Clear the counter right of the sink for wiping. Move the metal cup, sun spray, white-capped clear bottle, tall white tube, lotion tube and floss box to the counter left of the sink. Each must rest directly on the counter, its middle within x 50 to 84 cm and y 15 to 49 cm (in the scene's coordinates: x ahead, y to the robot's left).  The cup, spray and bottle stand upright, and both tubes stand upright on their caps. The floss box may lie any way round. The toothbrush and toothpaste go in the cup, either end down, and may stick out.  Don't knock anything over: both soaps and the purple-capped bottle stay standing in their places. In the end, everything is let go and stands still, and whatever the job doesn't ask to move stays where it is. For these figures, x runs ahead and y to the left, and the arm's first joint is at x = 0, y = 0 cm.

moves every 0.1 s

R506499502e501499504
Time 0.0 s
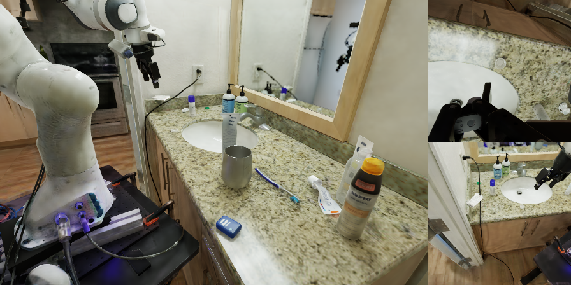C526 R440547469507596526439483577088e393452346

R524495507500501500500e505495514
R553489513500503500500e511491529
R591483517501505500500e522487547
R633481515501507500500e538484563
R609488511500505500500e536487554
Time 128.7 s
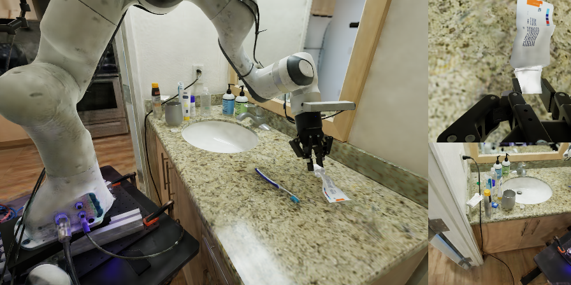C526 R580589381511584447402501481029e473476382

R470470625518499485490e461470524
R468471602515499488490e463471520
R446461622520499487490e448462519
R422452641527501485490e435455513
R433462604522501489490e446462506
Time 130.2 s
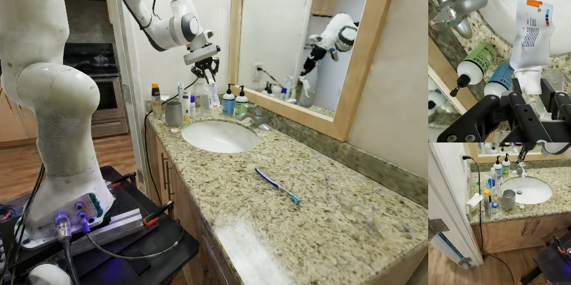C526 R497545509534587536406534509029e425451387

R376453520528504513490e461485448
R376454514528503515490e466488446
R389461503523502515490e472491448
R420474492516502512490e481494457
R457487486508502507490e489496469
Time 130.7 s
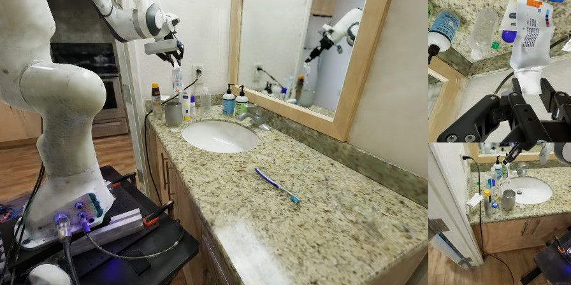C526 R458529519523576560403515518029e415447375

R483497485504502504490
R495502487
R498504489
R498504490
R497503491
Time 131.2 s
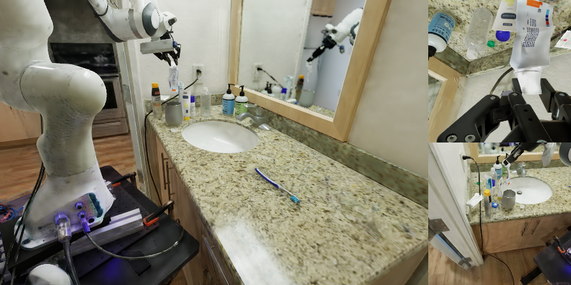C526 R456529517522576562403513520029e414447372

R497502492
R496501494
R497500496
R498499498
R500500500
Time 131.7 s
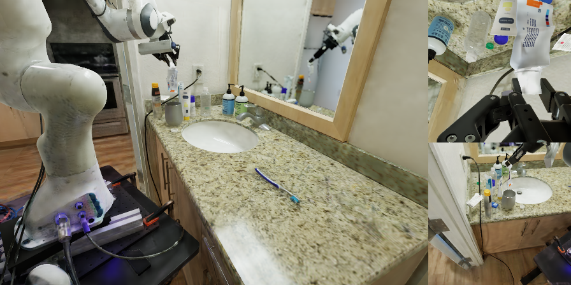C526 R455529515522575562403512520029e414447370

hold
R501501502
R501501502
R501501502
R501501502
R501501502
R501501502
R501501502
R501501502
R501500502
R501500502
R501499502
R501499502
R501499502
R500499502
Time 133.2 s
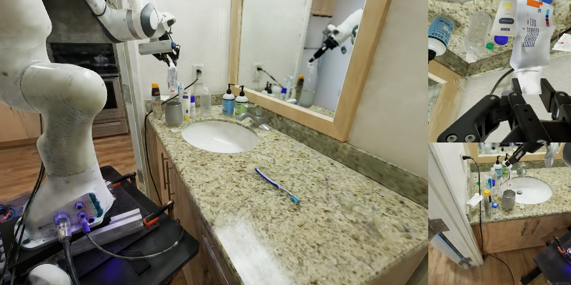C526 R455529515522576562403512520029e414447370

hold
hold
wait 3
R501515499
R501530498500500501490
R502540497
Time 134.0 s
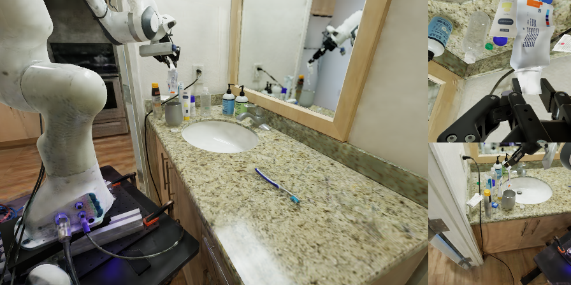C526 R455533516521575562403511520029e415447373

R502548495
R502551494
R501548493
R499548493
R498548493
